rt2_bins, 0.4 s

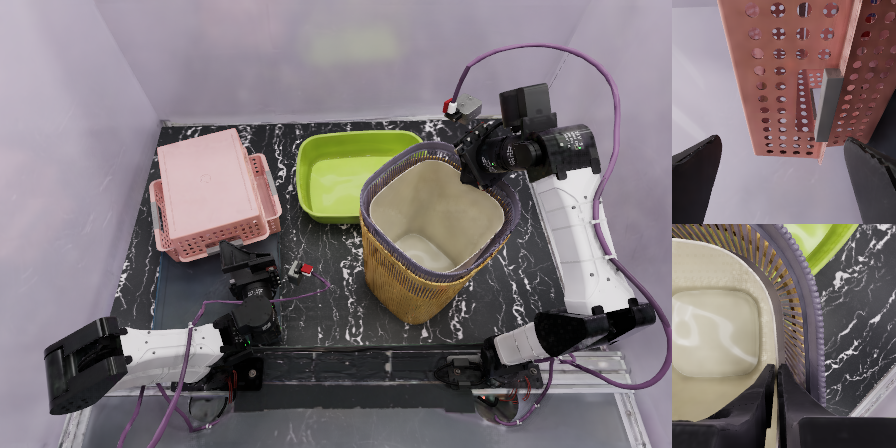R 303 -214 317, 54 36 -76, 64 -76 9, 4. L 210 260 173, 96 29 0, -1 2 -100, 92. Camera -181 25 951, 51 1 -86, -1 -100 -2

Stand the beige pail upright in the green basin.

0 126 124 154 140 132 127 255 131 120 184 113 125 121 0
